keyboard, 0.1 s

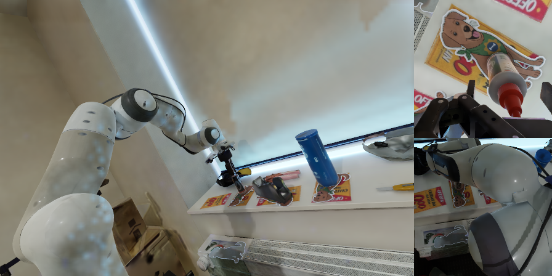R 24 302 911, 0 100 0, 17 0 99, 78. Camera 400, -2 4 100, 89 45 0

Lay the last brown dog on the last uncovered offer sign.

> r10 x1
